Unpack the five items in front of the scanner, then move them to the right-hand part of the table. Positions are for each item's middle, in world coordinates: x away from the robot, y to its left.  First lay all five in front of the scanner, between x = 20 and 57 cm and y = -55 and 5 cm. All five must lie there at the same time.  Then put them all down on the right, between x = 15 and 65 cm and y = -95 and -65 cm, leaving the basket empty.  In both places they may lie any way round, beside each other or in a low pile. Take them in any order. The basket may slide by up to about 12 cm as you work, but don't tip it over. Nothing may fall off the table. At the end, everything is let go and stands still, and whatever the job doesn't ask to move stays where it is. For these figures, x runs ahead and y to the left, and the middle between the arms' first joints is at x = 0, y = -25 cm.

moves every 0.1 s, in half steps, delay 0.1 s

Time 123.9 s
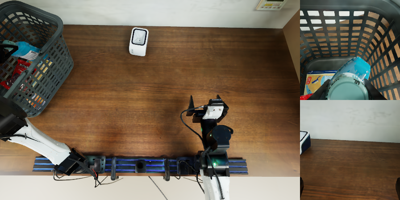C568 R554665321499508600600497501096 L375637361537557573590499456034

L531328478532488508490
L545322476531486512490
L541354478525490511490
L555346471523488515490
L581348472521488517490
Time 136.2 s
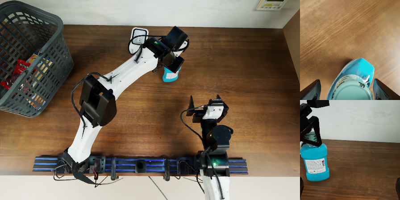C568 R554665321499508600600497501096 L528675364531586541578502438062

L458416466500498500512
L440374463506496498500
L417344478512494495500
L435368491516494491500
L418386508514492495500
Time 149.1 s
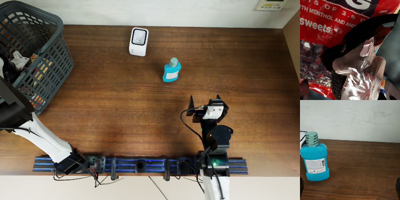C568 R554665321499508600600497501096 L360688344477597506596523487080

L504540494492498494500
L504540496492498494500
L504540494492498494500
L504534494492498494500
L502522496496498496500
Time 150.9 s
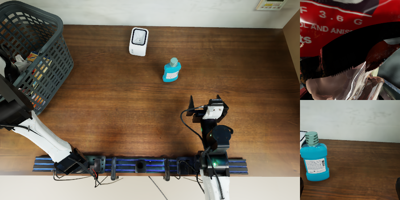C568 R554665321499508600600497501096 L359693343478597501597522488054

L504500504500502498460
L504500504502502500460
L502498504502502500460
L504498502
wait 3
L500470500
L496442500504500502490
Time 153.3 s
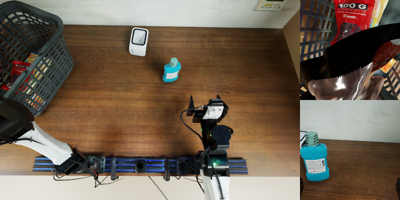C568 R554665321499508600600497501096 L361644338471593522595531493048

L527344475537492526490
L543340480543490524490
L574344496549490515490
L564372495541492514490
L584384504542494508490
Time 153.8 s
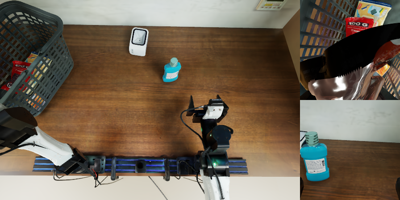C568 R554665321499508600600497501096 L369624338466586538593537501048

L584410496534494502490
L594420489532494500490
L593428477528494499490
L567438472522492501490
L565456473518492499490
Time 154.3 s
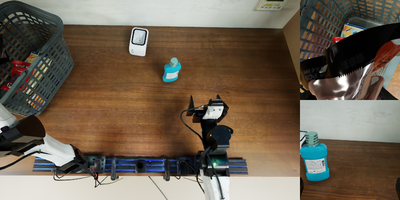C568 R554665321499508600600497501096 L388613341471580553595532504047

L568474468514494495490
L580478468512496495490
L556466469514494499490
L555474473514494499490
L557490475510494497490
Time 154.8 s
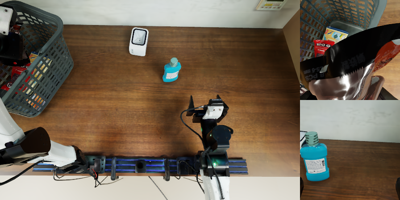C568 R554665321499508600600497501096 L402615339479581554597524501047

L569502478508496496490
L545490480510494499490
L539494486508492502490
L542502492508492502490
L552512495506494500490
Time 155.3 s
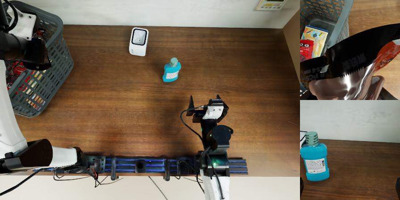C568 R554665321499508600600497501096 L417622339489584553599516495047

L532502492506492502490
L528500497506492502490
L530504504506492504490
L543516510504494502490
L526506505506492504490
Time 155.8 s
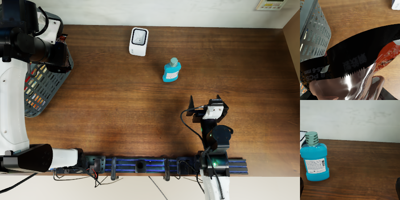C568 R554665321499508600600497501096 L431631342496587548599510490047

L523512511504490504490
L527518519502490506490
L537530526498492506490
L523520521500492506490
L521520521500490506490
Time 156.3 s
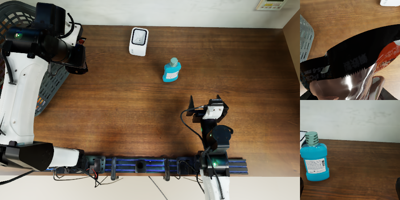C568 R554665321499508600600497501096 L441640346500590543599506488047

L527520523502490506490
L540530530500492506490
L523522523500490508490
L521522523502490508490
L527520525505490510490
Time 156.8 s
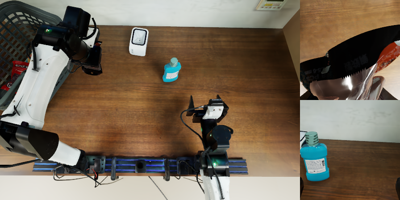C568 R554665321499508600600497501096 L450649349501593538599504487047

L538530528503492510490
L525524523503492510490
L521524523505490510490
L527524523507490510490
L537532526505490510490
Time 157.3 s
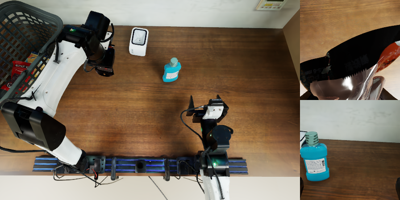C568 R554665321499508600600497501096 L460658353500594533599504487047

L525524521505490510490
L523526521507490510490
L525524525508490508490
L535536524507492510490
L523528521507492510490
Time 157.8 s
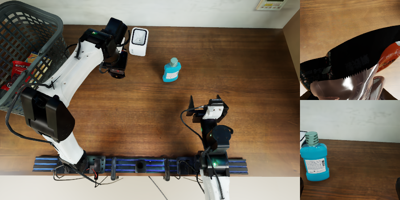C568 R554665321499508600600497501096 L470669356500596529599504487047

L523530521507492510490
L525530527511490509490
L532540530511490509490
L521528523509492510490
L515530527509492510490
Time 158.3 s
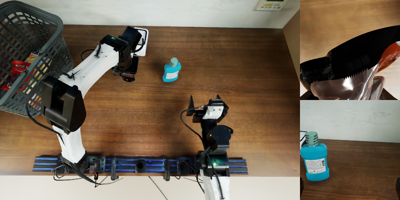C568 R554665321499508600600497501096 L479682358499597526599504488047

L518532535513492509490
L524542539513492509490
L518528533513492511490
L510518534515492509490
L506504540516492507490
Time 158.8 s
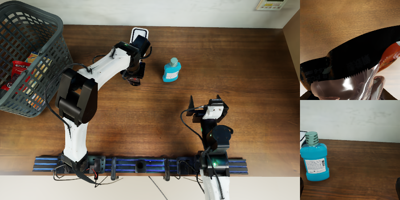C568 R554665321499508600600497501096 L484695360497597523599506489047

L502500540516492507490
L502500536517494509490
L502492538518494507490
L502484536518496507490
L502484534516496507490
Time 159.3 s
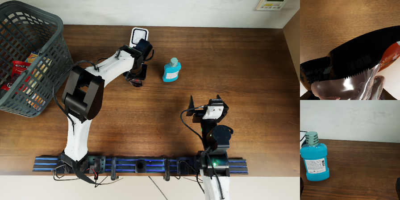C568 R554665321499508600600497501096 L486702362496597523599507491046

L500486534516496507490
L502486534516496507490
L502482536518496507490
L502478534516496507490
L500478532516496507490
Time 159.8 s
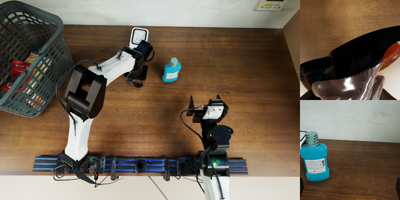C568 R554665321499508600600497501096 L486705363496597524599507491046

L500478530516494507490
L497478528516494507490
L497476528514496507490
L497478528515496509490
L495478526514496507490
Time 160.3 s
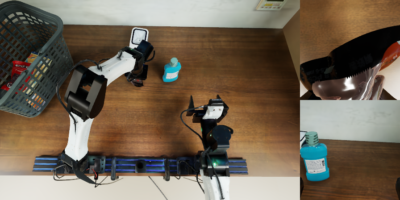C568 R554665321499508600600497501096 L487704364495597525599507491046

L493482518510496505490
L495484512508498504490
L499484510
L502488506
L504488504
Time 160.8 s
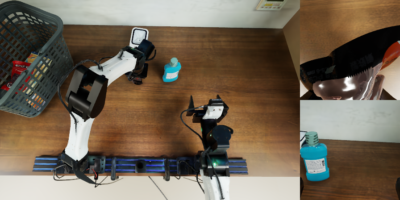C568 R554665321499508600600497501096 L486703367491595530599511494045

L504492500
L504492500
L504492500
L504492500
L504492500
L502494500
L502494500
L502494500
L502494500
L502494500
L502494500
L500494500
L500494500
L500494500
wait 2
L498502500498500500537
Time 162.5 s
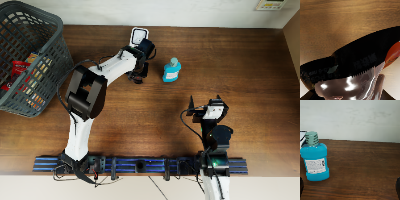C568 R554665321499508600600497501096 L486702367492595531599511493044

L498502500498500500537
L498502500500500500528
hold
hold
L498504498
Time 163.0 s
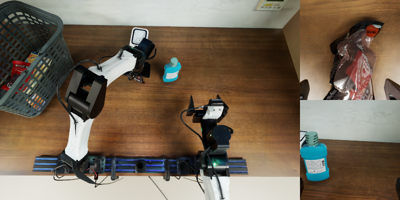C568 R554665321499508600600497501096 L486702367492595531599510493079

L498504498
L498504498
L498504498
L498504498
L498504498
L498504498
L498504498
L498504498
L498504498
L498504498
L498504496
L498504498
L500504498
L500504498
L498504498
L498504498
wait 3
L502474492498500500517
L503448482498500500517
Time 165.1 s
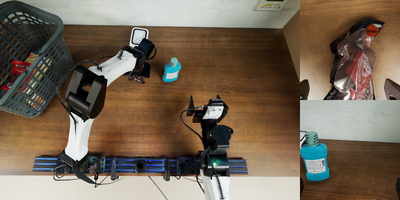C568 R554665321499508600600497501096 L486702366492595530599510493088

L495404480504502500508
L495362488512504495500
L478340503518504495500
L461342512518506495500
L439360517518506499500
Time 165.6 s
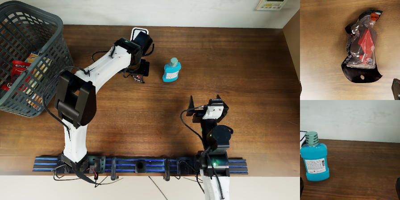C568 R554665321499508600600497501096 L482681360492595531599512490095

L417372522516504501500
L405380523514504503500
L405380521516504503500
L403382517516506503500
L401384513516506503500
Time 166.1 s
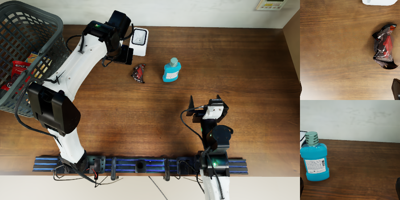C568 R554665321499508600600497501096 L465662362490593536599514490095

L396388509516506503500
L396392507516506503500
L392398504516506503500
L392402502516506505500
L402418501514506503500
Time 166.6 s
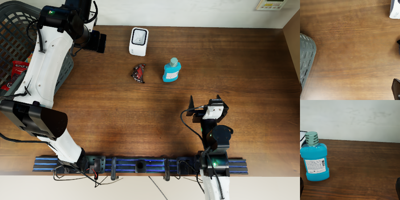C568 R554665321499508600600497501096 L439641363487589544598518493095

L416430500514508503500
L424442500512508503500
L450456499508508502500
L448458499508506502500
L440458499510504499500
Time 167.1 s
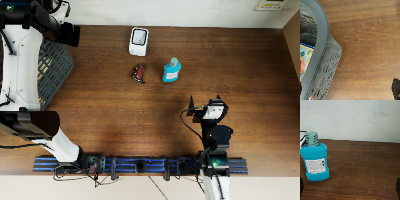C568 R554665321499508600600497501096 L425632363485586549597521493095

L422456500510502501500
L442466501508502502500
L444472501508506502500
L438482503506506500500
L420478502506504502500
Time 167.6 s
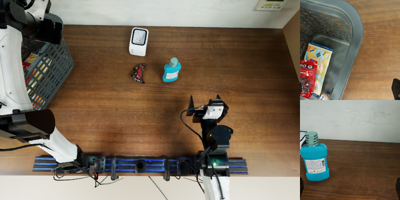C568 R554665321499508600600497501096 L411627362483583552597523495095

L442480507506504502500
L442496509502506500500
L434514507498508498500
L416520506498506500500
L438514507498506500500
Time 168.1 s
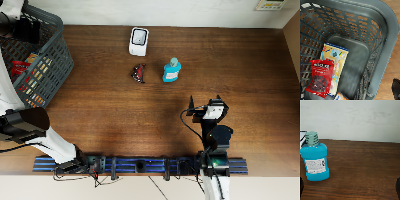C568 R554665321499508600600497501096 L396623360481581555597525496095

L444522509498508498500
L438530509496510498500
L422542504494508498500
L440538509494508498500
L450548509492510496500
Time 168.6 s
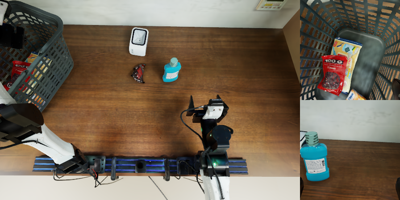C568 R554665321499508600600497501096 L381628358480582553596527494095

L450560507490512493500
L438574501488512493500
L450568503488508493500
L458578502485510491500
L462582502485512489500
